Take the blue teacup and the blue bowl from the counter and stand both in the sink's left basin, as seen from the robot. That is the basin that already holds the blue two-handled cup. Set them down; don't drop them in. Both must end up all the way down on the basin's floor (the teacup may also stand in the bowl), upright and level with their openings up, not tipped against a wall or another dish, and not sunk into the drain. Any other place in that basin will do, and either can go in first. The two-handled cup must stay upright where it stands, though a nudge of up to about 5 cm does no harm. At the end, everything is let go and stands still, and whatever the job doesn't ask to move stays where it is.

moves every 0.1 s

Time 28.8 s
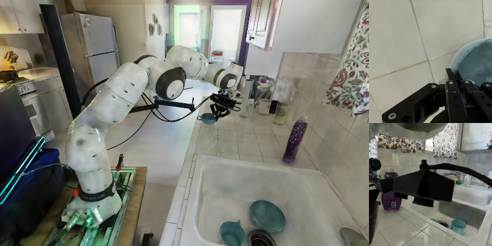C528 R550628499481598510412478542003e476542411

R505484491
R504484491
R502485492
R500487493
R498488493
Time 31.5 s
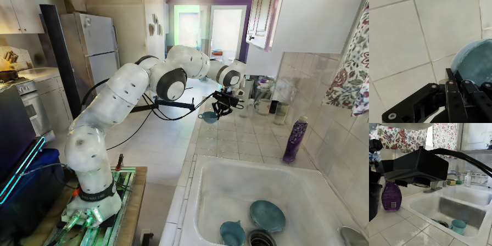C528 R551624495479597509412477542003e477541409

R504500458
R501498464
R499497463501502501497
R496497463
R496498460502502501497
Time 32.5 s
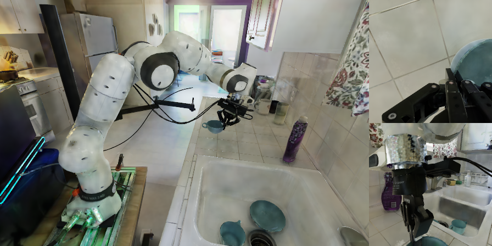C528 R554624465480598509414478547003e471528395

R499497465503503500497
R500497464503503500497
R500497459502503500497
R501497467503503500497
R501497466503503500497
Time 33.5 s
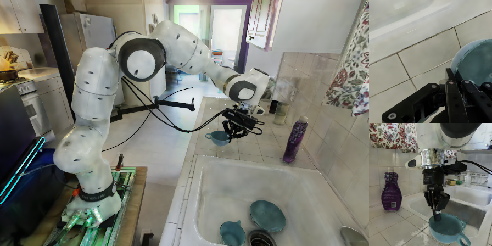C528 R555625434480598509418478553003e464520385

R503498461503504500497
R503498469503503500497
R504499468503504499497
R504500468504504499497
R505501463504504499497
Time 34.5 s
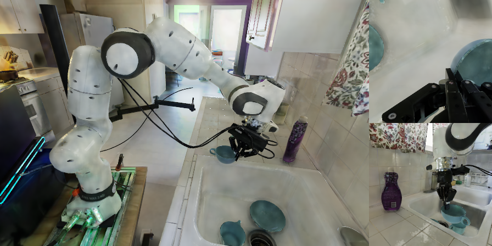C528 R557628406480597511422478559003e461517378

R506511472504503499497
R507516472504503498497
R508521470504504498497
R508518477503503499497
R509525480503503499497
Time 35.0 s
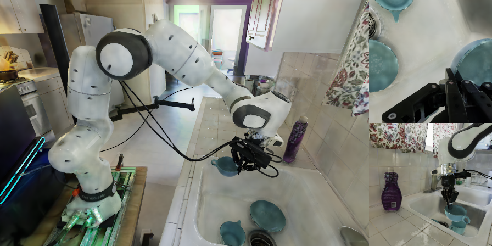C528 R556635391481598512425478562003e461518374

R510532484503503499497
R511539484503503499497
R511534488503503499497
R511537491503503499497
R511540493503503499497
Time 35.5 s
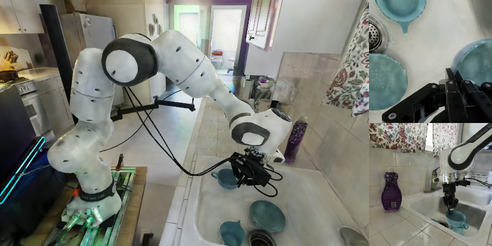C528 R557646385482598512427478564003e465521372

R511545495503503499497
R511538497503502499497
R511540498503502499497
R512542499503502499497
R512547499503503499497
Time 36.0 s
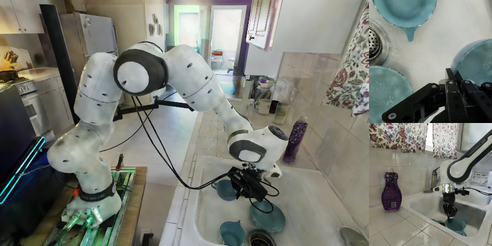C528 R557661382482597513428478566003e472526371

R511539500503502499497
R511539500503502499497
R512536501502501499497
R512534501
R513529501
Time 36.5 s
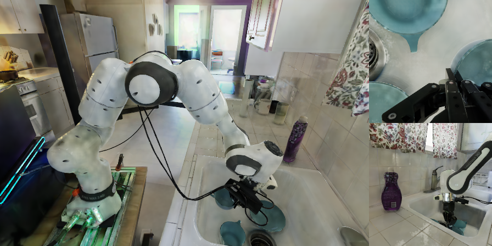C528 R556673382482597514429477567003e478532370

R514526501
R515522501
R515519501
R515517501
R515515500
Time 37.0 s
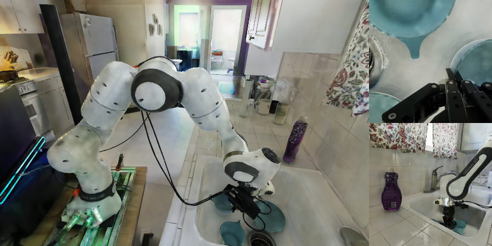C528 R556681382482597514429477567003e481535370

R515515500
R515515500
R515515500
R515513500
R515510500
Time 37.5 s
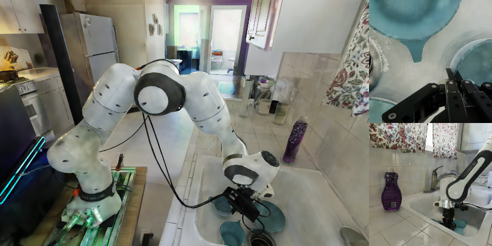C528 R556684382482597514429477567003e482537369

R515507500501501499535
R515506500501501499535
R514505500501501499532
R512505501501501499522
R508505501501500500513
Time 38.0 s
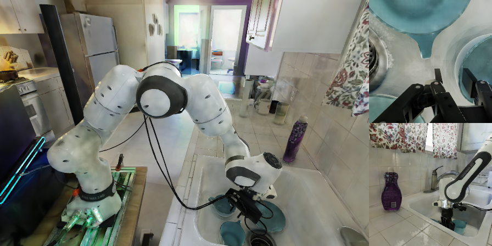C528 R559685382483597515429477567036e484539369

R504504502
R501501502
R499499501
R497497500
R497497499
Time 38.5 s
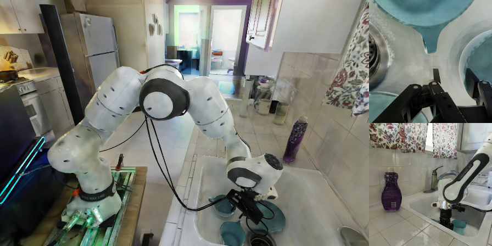C528 R560686383483597516429477567038e485541370

R497497499
R497497499
R498497500
R498497500
R498497500
R499497500
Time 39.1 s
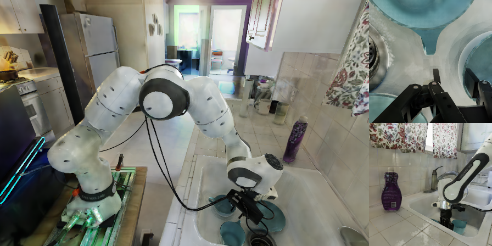C528 R560686382483597516429477567038e485541370

R499498500
R498499500
hold
R498500500
R498500500
R498500500
R498500500
hold
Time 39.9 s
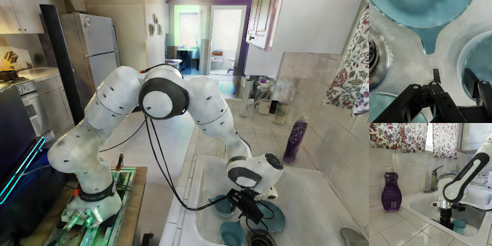C528 R559686382483597516429477567038e484540370

hold
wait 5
R501486500
R501470499
R503452498500500500508
R503438496500500500508
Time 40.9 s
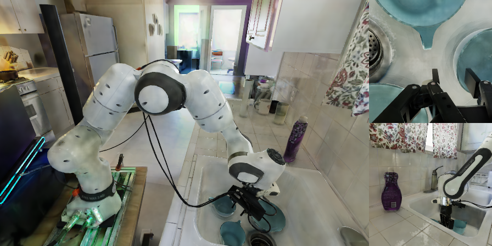C528 R561678382483597515429477566043e481536370

R502430497500500500528
R500428497500501500523
R498430499500501501538
R497432500500501501528
R497433501500501501520
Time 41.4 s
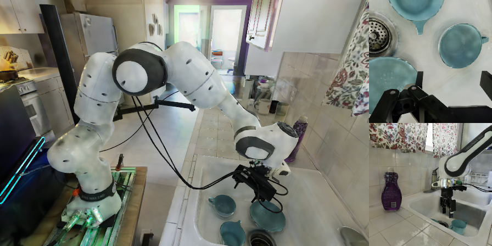C528 R562652380483597515428477566082e471525371

R498434501500502501510
R499453501
R501473502
R503491502
R503502502
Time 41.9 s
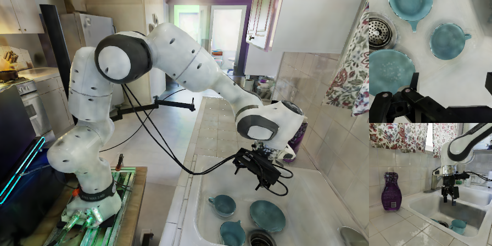C528 R560636380484597515427478565088e463519371

R504504502500503502500
R504504502
R505504502
R506502501
R506501500
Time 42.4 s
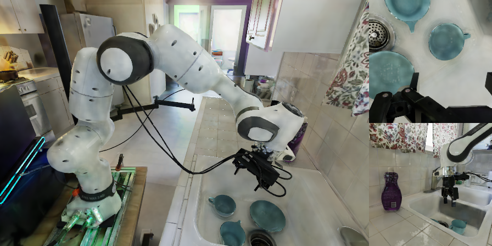C528 R560638381483597516429477567088e464520371

R505499499
R503499499
hold
hold
hold
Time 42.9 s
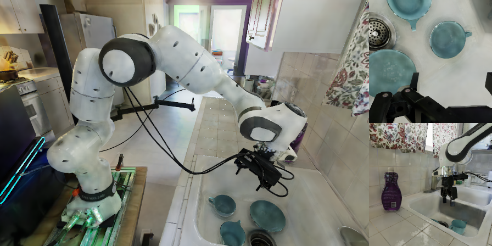C528 R562638381483597516430476567088e465521371

hold
hold
hold
hold
hold
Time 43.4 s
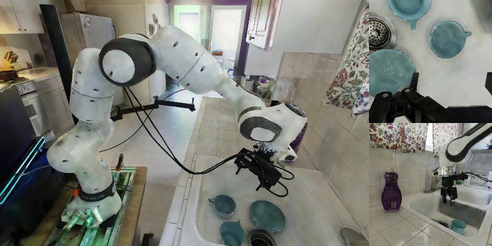C528 R562638381483597516430476567088e465521371

hold
hold
hold
hold
hold
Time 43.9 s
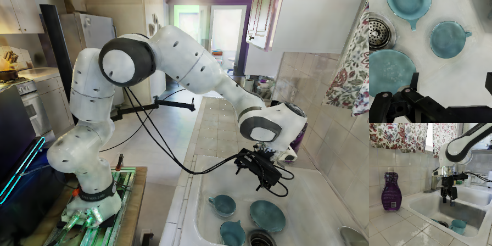C528 R562638381483597516430476567088e465521371

done
